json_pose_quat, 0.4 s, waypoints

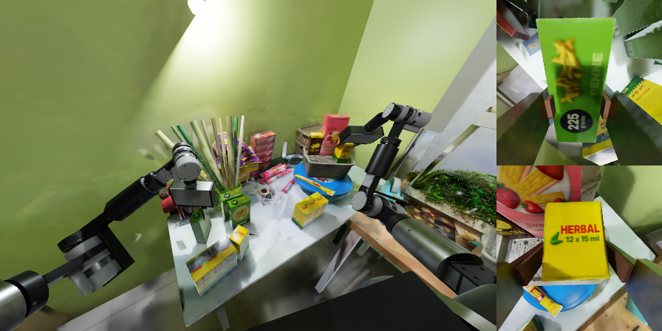R 720 -689 254, 58 -19 -79, -32 -95 0, 65. L 564 74 121, 1 0 -100, -30 -95 -1, 32. Base. Head -14 34. Camera 128 -12 643, 80 -20 -57, -25 -97 0
{"right": {"position": [0.720, -0.689, 0.254], "rotation": [0.051, 0.934, -0.152, 0.319], "gripper": 0.065}, "left": {"position": [0.564, 0.074, 0.121], "rotation": [0.003, -0.988, 0.154, -0.003], "gripper": 0.032}, "base": [0.000, 0.000, 0.000], "head": [-0.248, 0.599]}

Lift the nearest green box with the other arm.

{"right": {"position": [0.706, -0.685, 0.267], "rotation": [0.051, 0.927, -0.148, 0.341], "gripper": 0.066}, "left": {"position": [0.563, 0.075, 0.143], "gripper": 0.027}, "head": [-0.248, 0.597]}
